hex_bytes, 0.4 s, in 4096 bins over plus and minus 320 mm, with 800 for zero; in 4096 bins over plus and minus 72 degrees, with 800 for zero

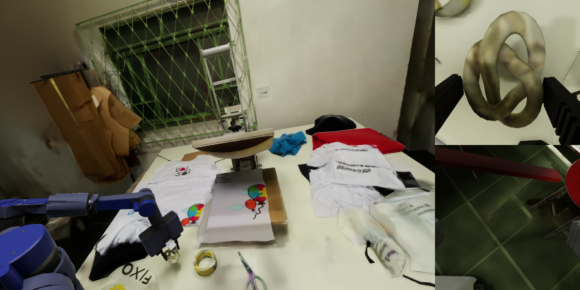R 558 878 -101, 44 80 42, 68 1 -73, 82. L -344 682 561, 1 100 -3, -71 -2 -71, 54. Base. Head 48 31. Camera 775, -10 42 90, 98 22 0

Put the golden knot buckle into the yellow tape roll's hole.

800800800800800800000A0665182380F7DB8C3D708008007FD800800
